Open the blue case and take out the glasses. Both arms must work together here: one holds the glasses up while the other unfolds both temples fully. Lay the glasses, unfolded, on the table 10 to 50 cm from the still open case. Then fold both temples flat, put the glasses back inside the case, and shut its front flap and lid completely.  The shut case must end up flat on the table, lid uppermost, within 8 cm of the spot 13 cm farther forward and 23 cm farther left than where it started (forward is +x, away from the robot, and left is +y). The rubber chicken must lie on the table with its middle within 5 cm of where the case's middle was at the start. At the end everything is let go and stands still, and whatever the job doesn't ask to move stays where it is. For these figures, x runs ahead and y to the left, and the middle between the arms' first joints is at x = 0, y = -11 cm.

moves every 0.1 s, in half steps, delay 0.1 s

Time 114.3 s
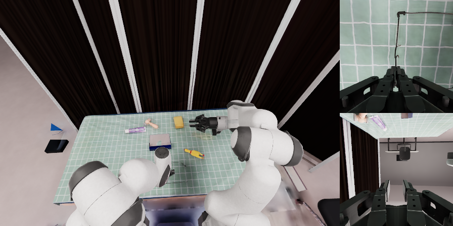C550 R529714409401509505495500400024e578627319 L488767342501600500600499507003e455617276

L500510500
L500508500
L500510500
L500510500
L500510500
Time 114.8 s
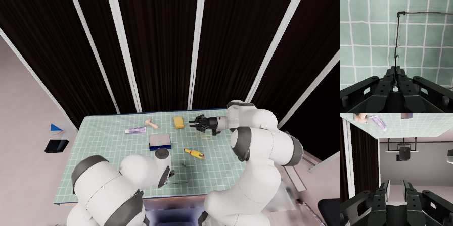C550 R529714409401509505495500400024e578627319 L488769342501600500600499507003e455617280

L500500500
L500500500
L500498500
hold
hold
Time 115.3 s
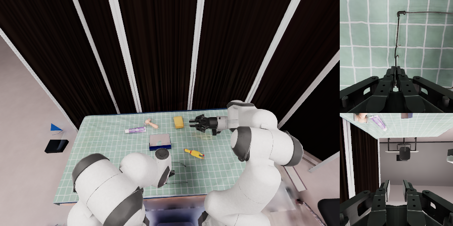C550 R529714409401509505495500400024e578627319 L488770342501600500600499507003e455617281

L501498498500500500514
L501498498500500500510
L500498500500500500508
hold
hold
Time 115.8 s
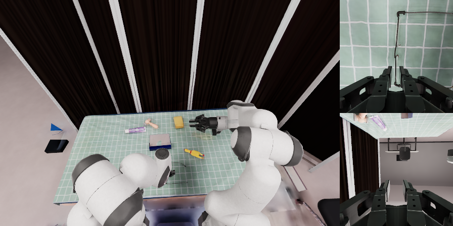C550 R529714409401509505495500400024e578627319 L488769342501600500600499507013e455617281

hold
hold
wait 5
L500500500500500500513
L500500500500500500513
L500500500500500500510
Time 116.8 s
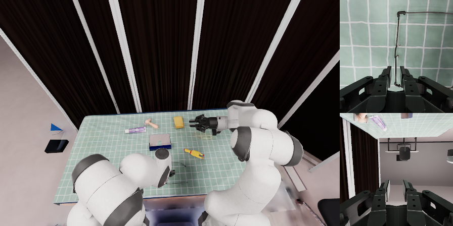C550 R529714409401509505495500400024e578627319 L488769342501600500600499507020e455617281

hold
hold
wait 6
L500480500
L500460500
L501446498
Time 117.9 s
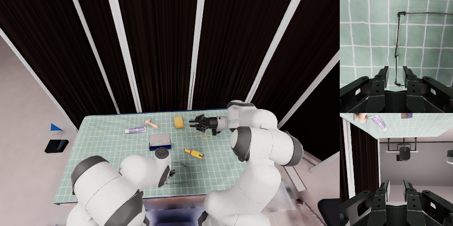C550 R529714409401509505495500400024e578627319 L488767342501600500600499507026e455617278

L501450496
L498476499
L498494501
L498506499
hold
